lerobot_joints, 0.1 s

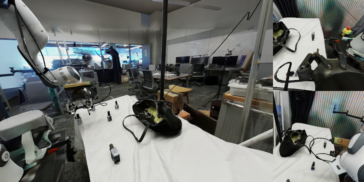R joints 45 8 -1 -141 -36 103 -22, 313 109 144, 0 -81 -59, -100 1 -2, 66. Camera 319 -472 435, 51 81 -30, 84 -54 -4
{"j1.pos": 45.3, "j2.pos": 7.8, "j3.pos": -0.7, "j4.pos": -141.1, "j5.pos": -36.1, "j6.pos": 102.8, "j7.pos": -21.9, "grip.pos": 77}

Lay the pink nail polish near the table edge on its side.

{"j1.pos": 49.6, "j2.pos": 19.0, "j3.pos": 3.7, "j4.pos": -126.1, "j5.pos": -27.5, "j6.pos": 94.3, "j7.pos": -18.8, "grip.pos": 76}
